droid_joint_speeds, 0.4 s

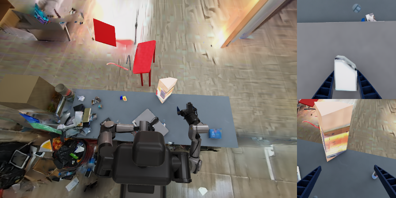R joints -3 -28 -24 -127 133 -72 76, 445 -316 288, 80 21 -56, 26 -97 1, 101. L joints -50 25 -74 -106 -149 -74 -136, 288 -42 74, 26 -24 -93, -69 -72 -1, 39. Camera 42 -33 1395, 38 2 -92, 5 -100 0

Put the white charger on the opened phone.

[0.00, 0.00, 0.00, 0.00, 0.00, 0.00, 0.00, 0.00, 0.10, 0.40, 0.04, -0.33, 0.04, 0.07, 0.05, 1.00]
